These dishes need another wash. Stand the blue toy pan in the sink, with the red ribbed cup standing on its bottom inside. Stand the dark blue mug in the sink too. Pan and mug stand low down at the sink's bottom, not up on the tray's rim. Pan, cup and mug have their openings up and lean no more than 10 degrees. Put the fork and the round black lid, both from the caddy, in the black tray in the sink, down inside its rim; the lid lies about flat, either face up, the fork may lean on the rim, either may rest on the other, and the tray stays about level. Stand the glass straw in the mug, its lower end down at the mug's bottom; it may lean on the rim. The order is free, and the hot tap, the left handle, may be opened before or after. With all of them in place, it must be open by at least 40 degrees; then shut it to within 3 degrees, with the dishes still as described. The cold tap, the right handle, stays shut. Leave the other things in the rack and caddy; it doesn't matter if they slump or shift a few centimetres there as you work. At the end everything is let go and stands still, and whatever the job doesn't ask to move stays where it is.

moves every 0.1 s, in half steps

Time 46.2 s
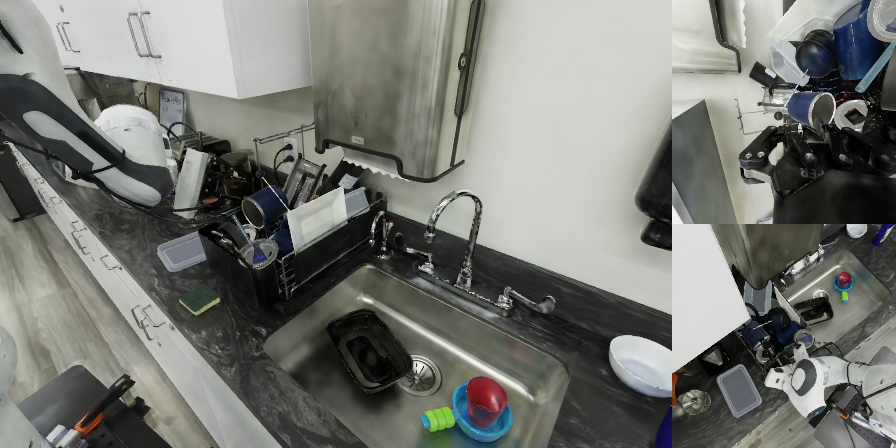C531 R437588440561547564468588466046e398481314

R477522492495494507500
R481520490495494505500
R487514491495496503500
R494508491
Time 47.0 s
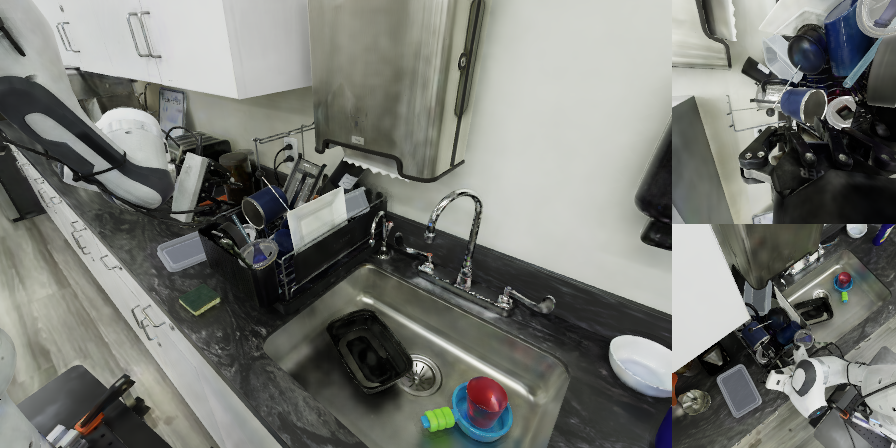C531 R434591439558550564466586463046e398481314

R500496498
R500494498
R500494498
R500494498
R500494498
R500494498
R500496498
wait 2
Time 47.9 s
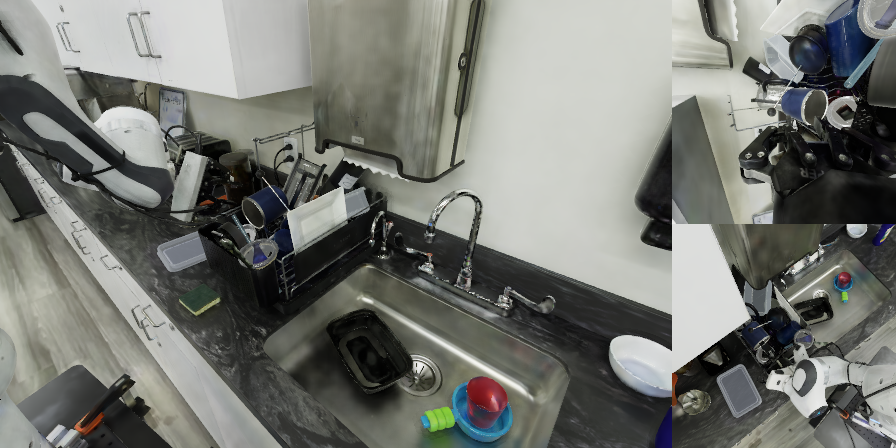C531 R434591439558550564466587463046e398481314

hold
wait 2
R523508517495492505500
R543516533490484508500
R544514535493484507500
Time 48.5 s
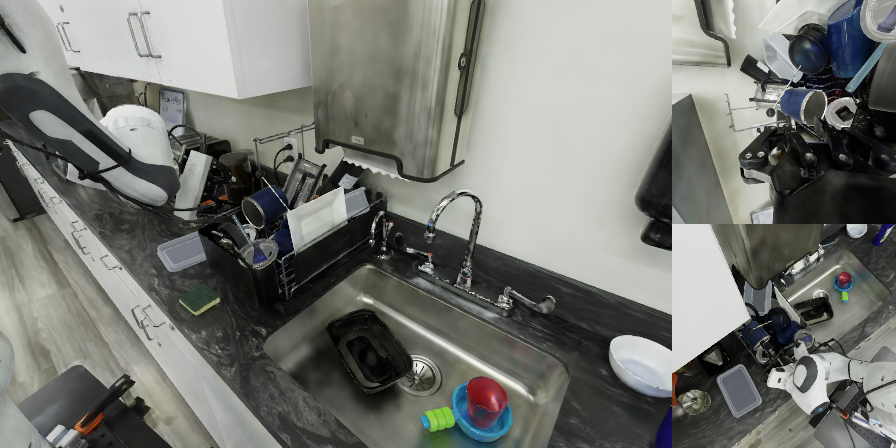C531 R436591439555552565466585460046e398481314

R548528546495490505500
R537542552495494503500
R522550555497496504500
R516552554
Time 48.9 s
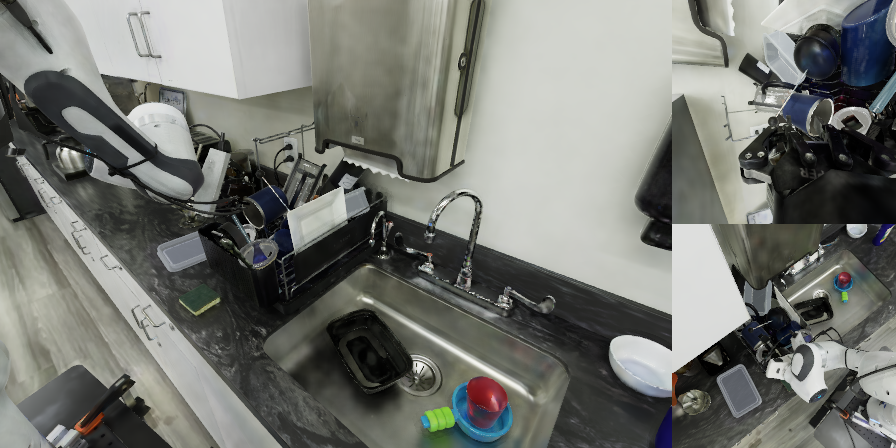C531 R442593442553554565468584457046e401482318

R515548550
R515538541
R511530537
R510524532
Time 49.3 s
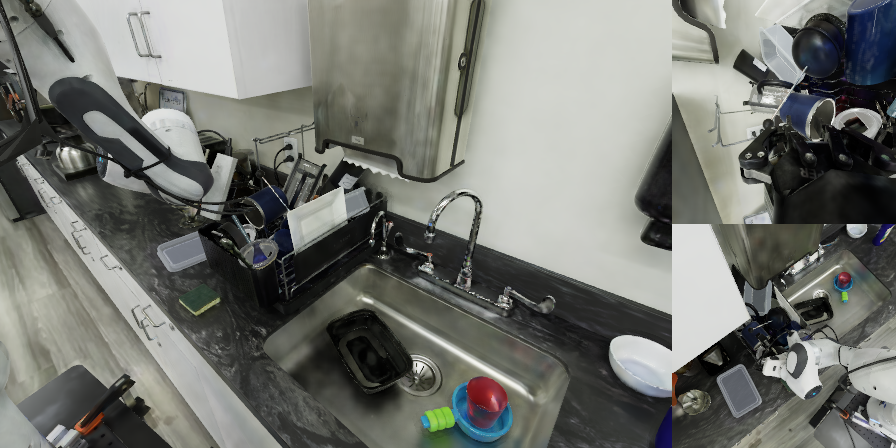C531 R443596445553554565468584456046e402484323

R507522528
R505520525
R506518522501498504475
R504518521501498504475
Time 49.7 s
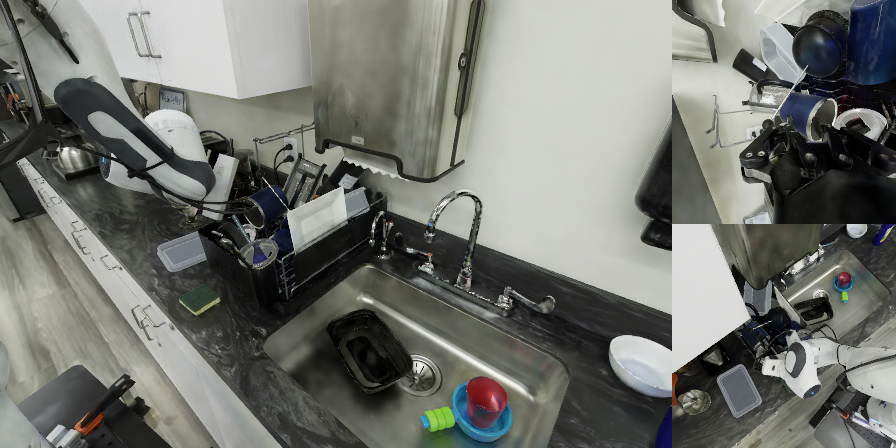C531 R444597446553554565468584456038e402484324

R504516521501498504478
R504516521501498504488
R505514519
R503512515
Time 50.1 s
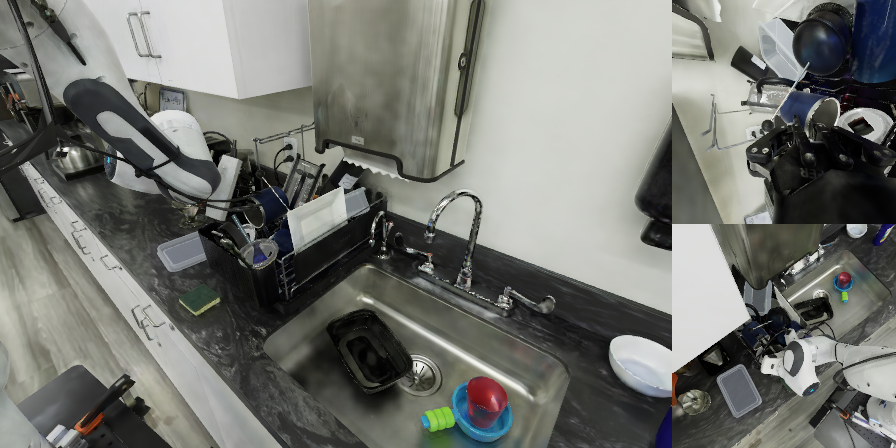C531 R444598448552554566467584457020e403485326

R500510508
R500510502
R498508498
R497508495
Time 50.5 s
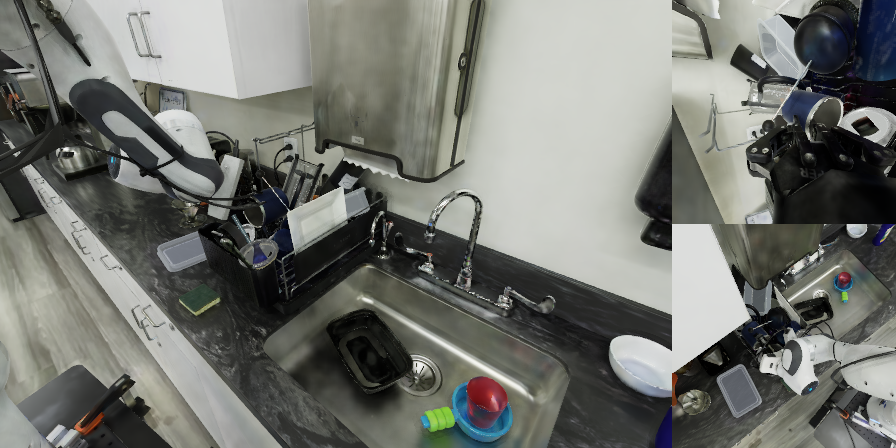C531 R445598449551554567467584457021e403485327

R497508495
R497508495
R499500496500502500493
R500494498500502500493
R500488498500502500489
R500482498498502502489
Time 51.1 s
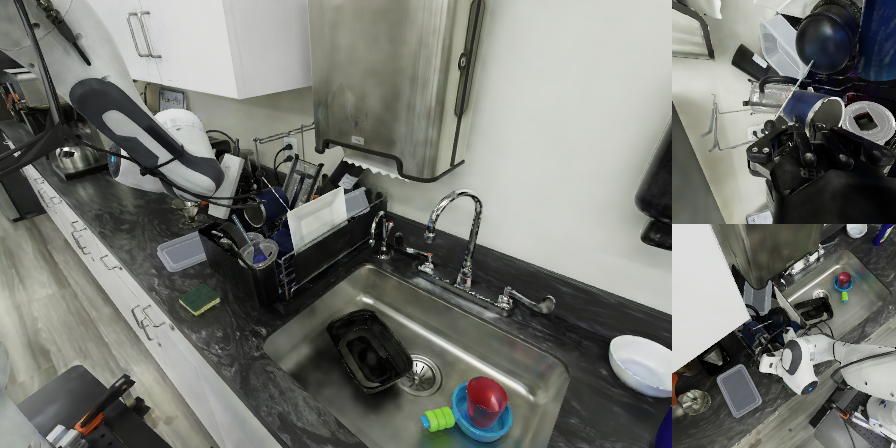C531 R445597450552554567467584458018e403485327

R501484496498502502481
R497488493498500502482
R496492491498500500484
R494496489496500499484
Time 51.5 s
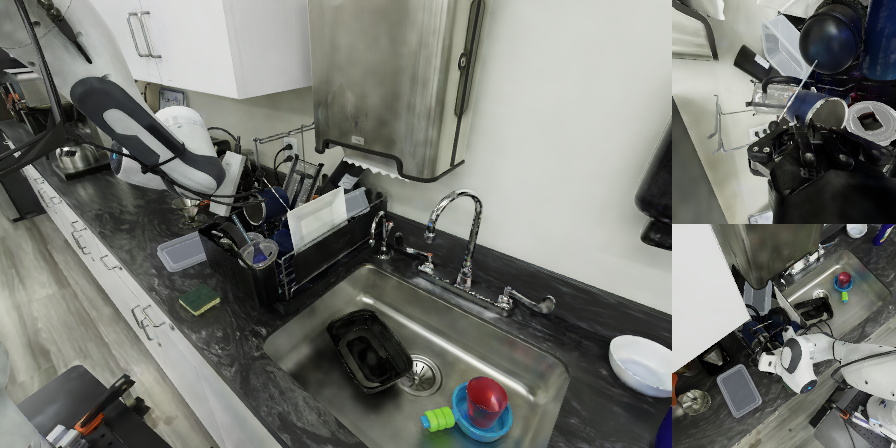C531 R446596451552554567466584458016e403485327

R494496489496500499484
R494496489
R494496489
R494496489
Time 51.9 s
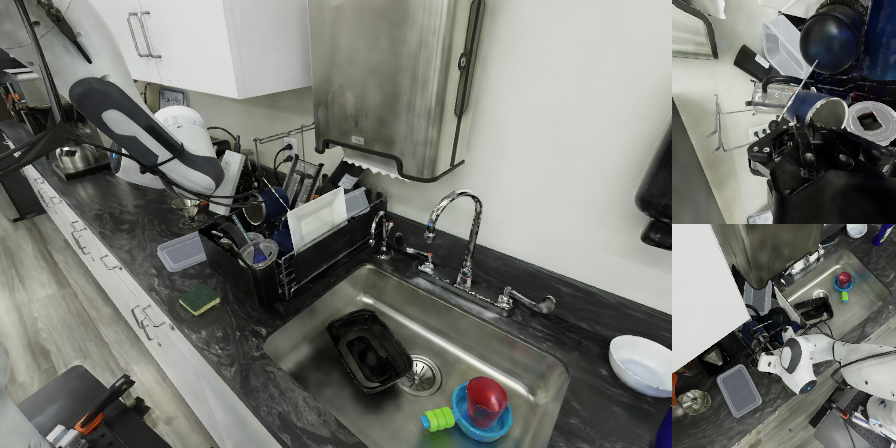C531 R445596451552554566467584457015e403485327

R494496489
R494498489
R496498489
R496498489
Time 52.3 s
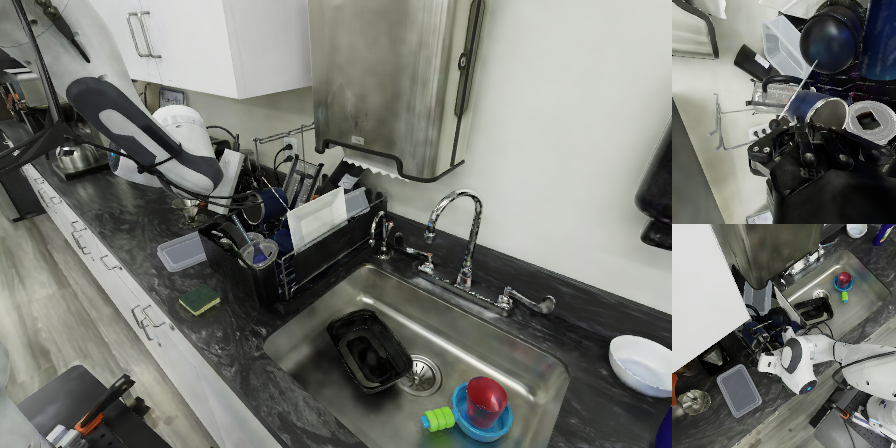C531 R445596451552554566467584457015e403485326

R498500489
R500502492
R501504494
R502504498
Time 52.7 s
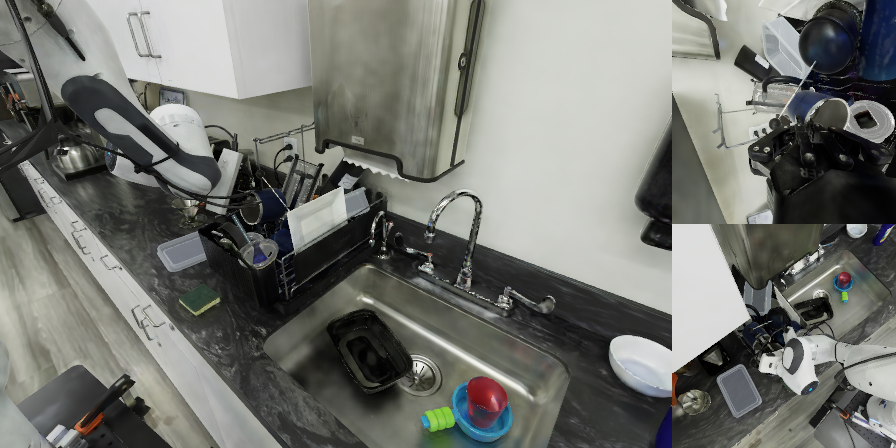C531 R444595449552555566467584457013e403485325

R502504498
R502504500
R502504500
R502504500
R502504500
R502504500
R502504500
R502504500
R493484495497500504490
R484464489493500505490
R475444481483500513490
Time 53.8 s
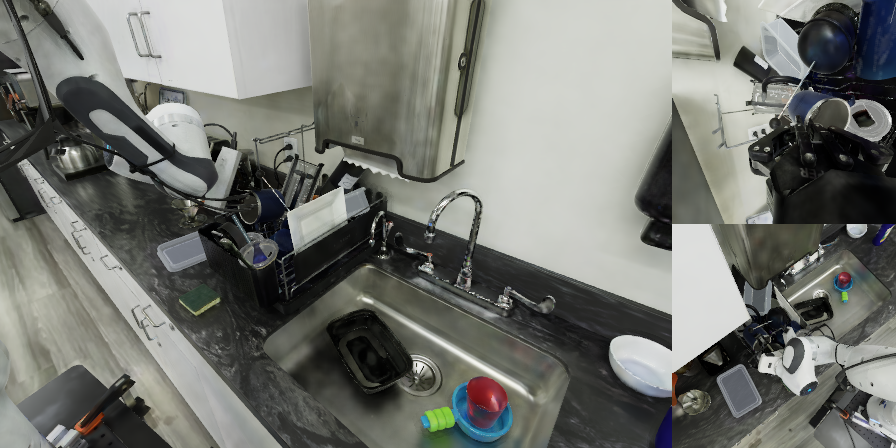C531 R444594449552557564465582455012e402484324

R477444481485498513490
R477434481483496515490
R487438485488496512493
R497420495488498510495
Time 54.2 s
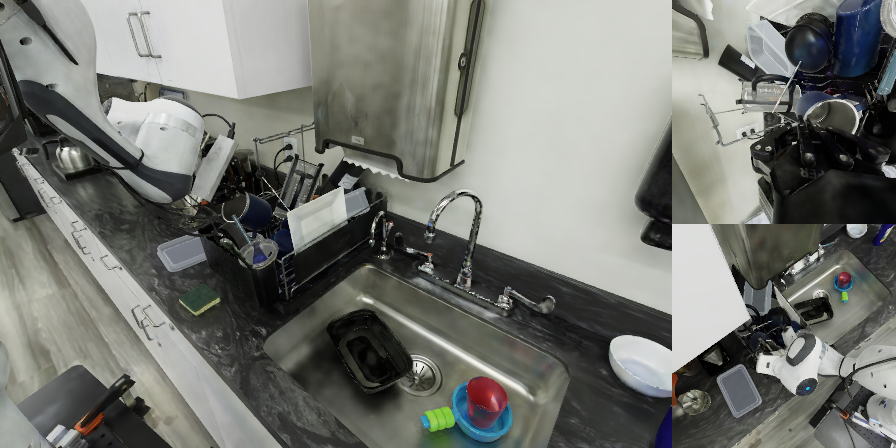C531 R439592444545570555456572446005e402482319

R502410502490496508495
R494404499488496510495
R491410496490494510495
R489398494486496510495
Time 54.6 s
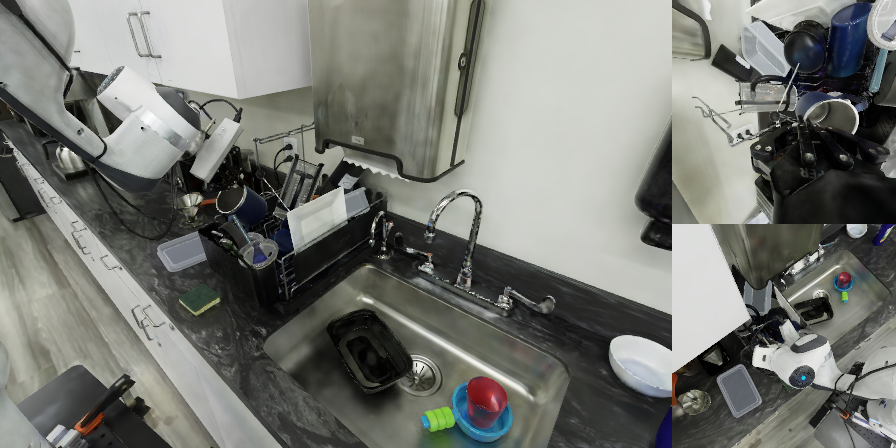C531 R438587443538579548450562439005e400481314

R491406494488496508495
R486390487482496511495
R480378478474496518495
R477362471469496523495
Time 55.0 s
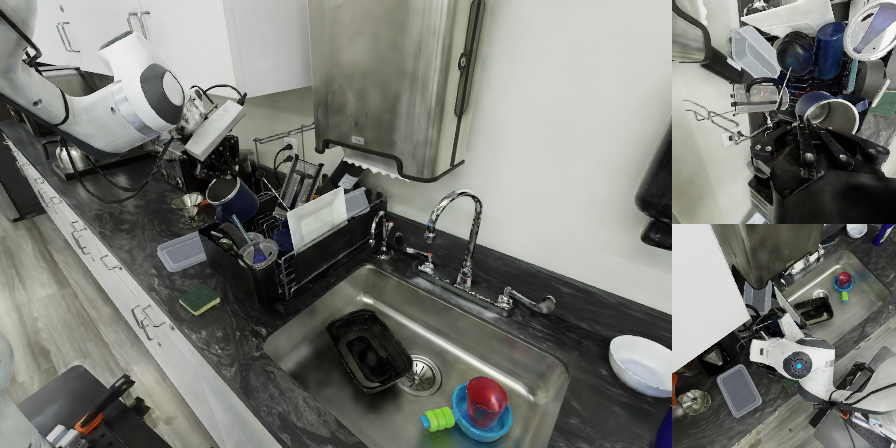C531 R437581439531586539445550433005e398479308

R475350463467496524495
R474348456467494526495
R483348440471502525495
R489350429475512526495
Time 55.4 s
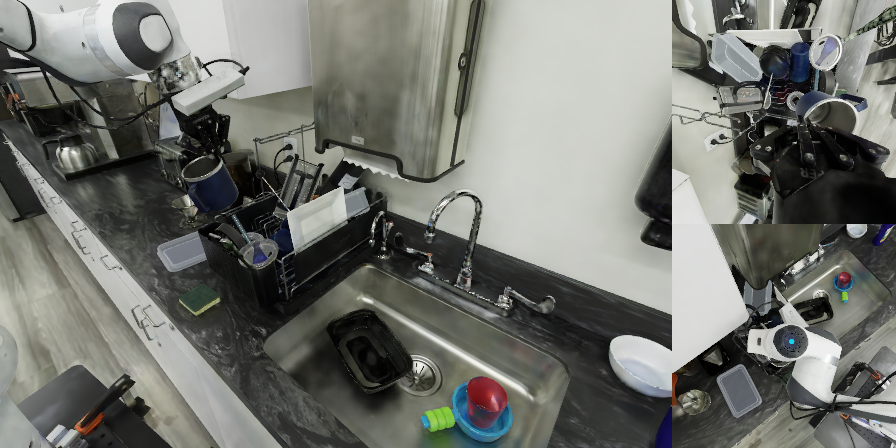C531 R432567428517596520439527425005e397478300

R508354414484526519495
R520358406491536517495
R530362398496544511495
R533364390498552510495
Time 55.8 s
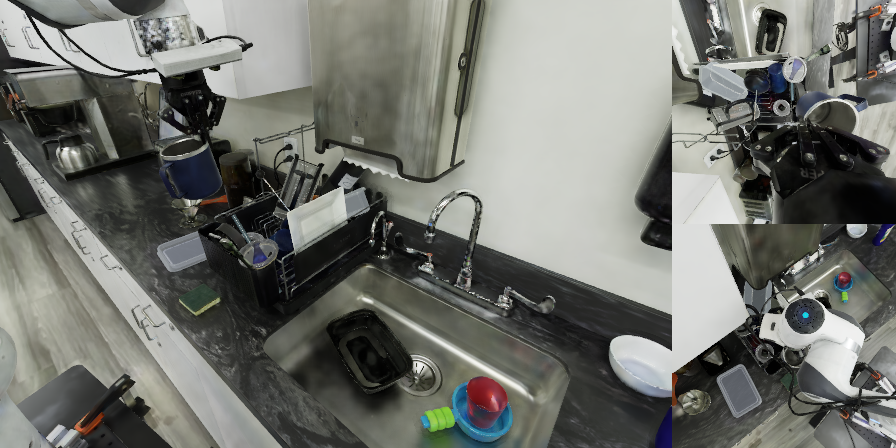C531 R433552411507599507425510434005e396478290

R534364386499554508495
R534366386500556508495
R534366386500556508495
R536366385500558508495
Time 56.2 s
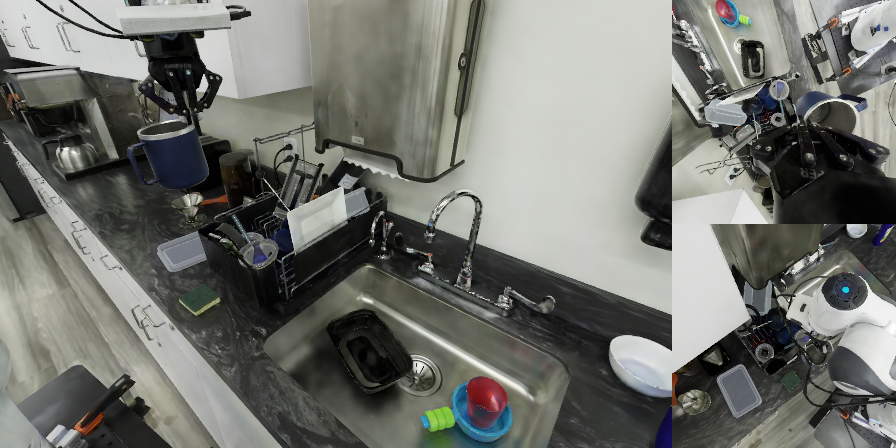C531 R437541395503600502412504452005e394479280

R536366385500558508495
R536368385499558508495
R527392422501542504495
R520418459502528500495
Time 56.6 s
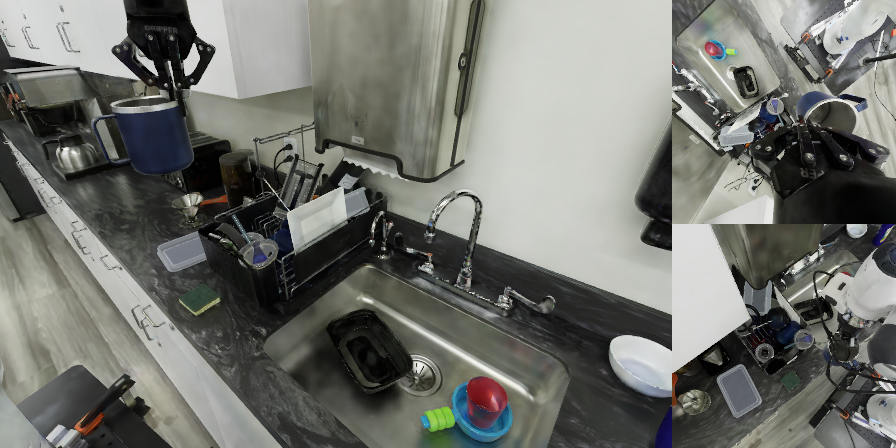C531 R441527376497600500403497475005e391481272

R512442490503518496495
R509454504503512496495
R509456506503510496495
R509456506503510496495
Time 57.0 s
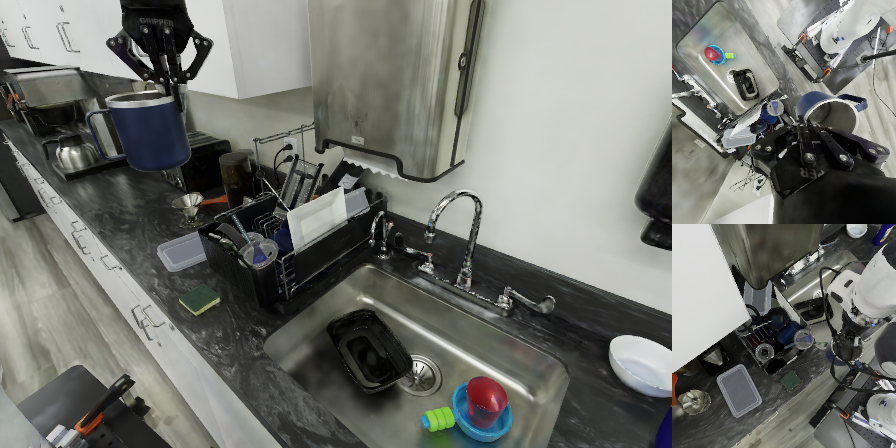C531 R441526375497600500402497479005e391482271

R511458508503508496495
R511462508503504496495
R509472508
R507484505
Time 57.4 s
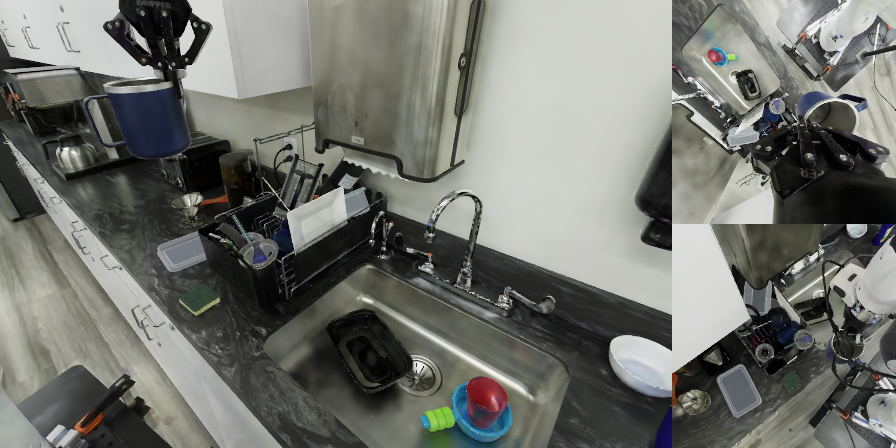C531 R442521376498600501402498482005e391481272

R504494503
hold
R502504498
R500504498
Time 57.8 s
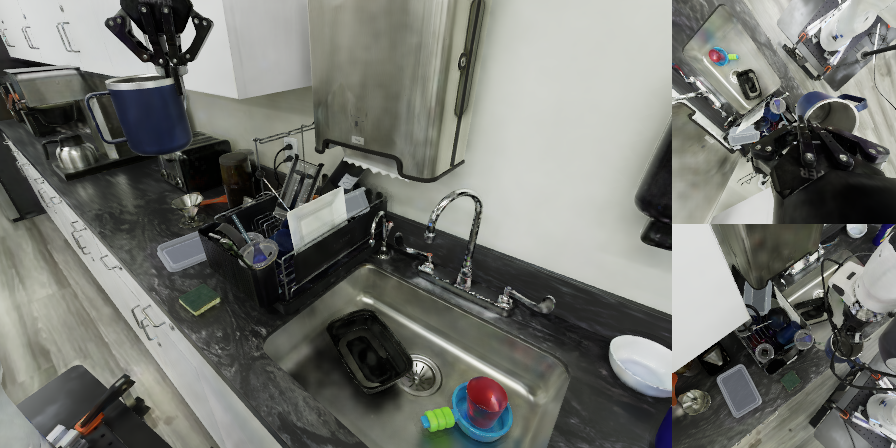C531 R442521376498600501402498482005e391481273

R501502496
R501502496
R501502496
R501502496
R501502496
R501502496
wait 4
R507506503e498500502
R527522519502498500495e501496518
R561544542504498503495e507488548
R607576569507496505495e517484583
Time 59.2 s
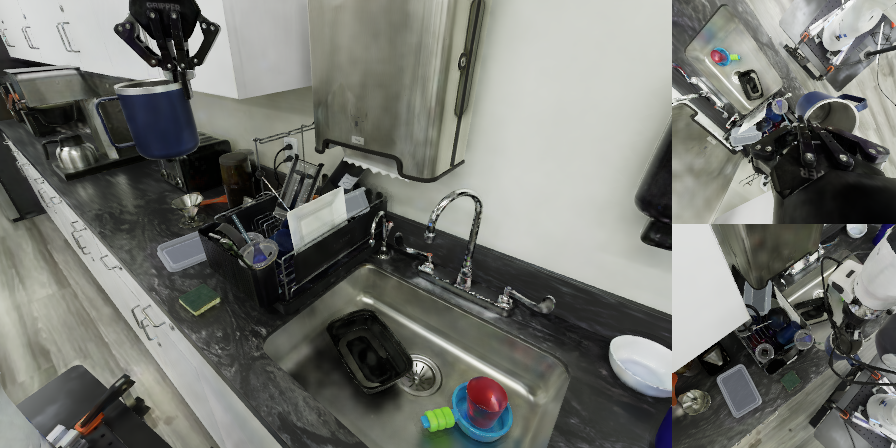C531 R446523377499600501402499482005e392481275

R657612587510494510495e536480619
R703650591512494512495e560482648
R660620569510496510495e555488620
R688642552512498510495e576498626
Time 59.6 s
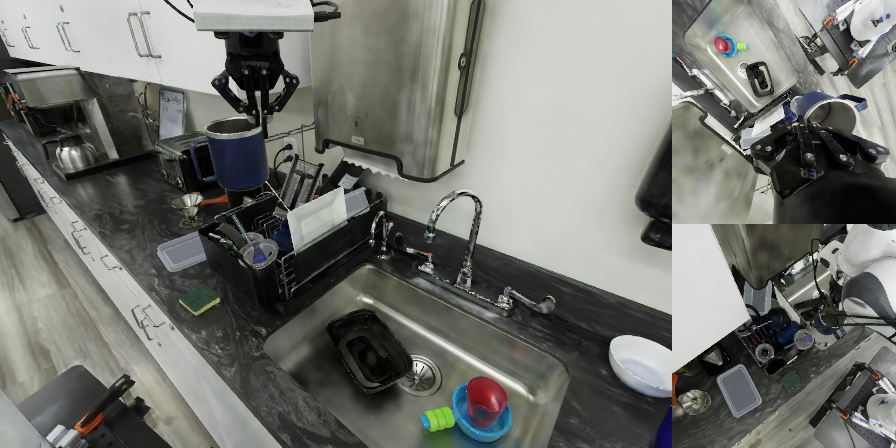C531 R471542386496600505402497480005e397478290

R719664527515500507495e600512627
R673620521515500505495e582514595
R712658485514504503495e609528600
R738690447515506499495e634544597
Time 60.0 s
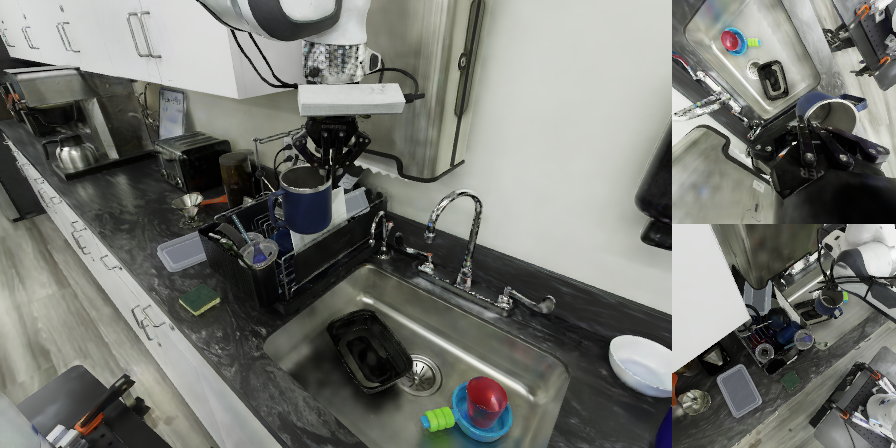C531 R499565384494599511402496481005e409480304

R689648458513504498495e610538574
R708684411509508496495e634556568
R711708373508510491495e648572555
R658658406507508493495e615560538
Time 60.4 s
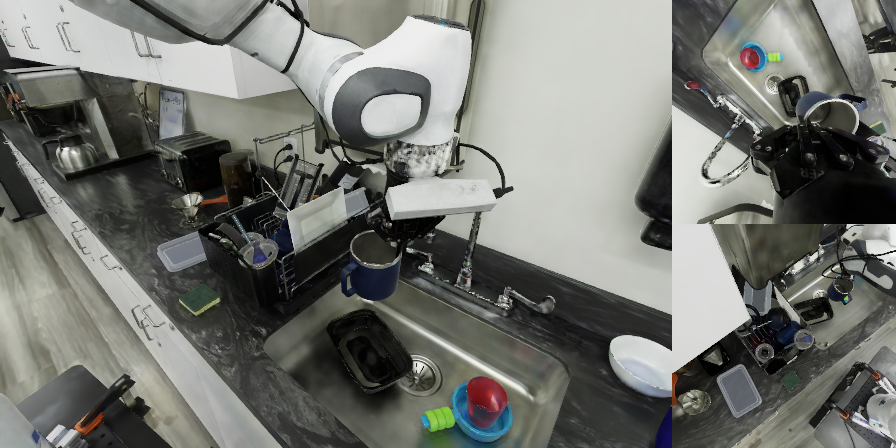C531 R528592367498599515401500486005e426487312

R658682363503508493495e627574526
R645690336502510490495e630584512
R610640380502506490495e598568508
R597650355500508492495e598574498
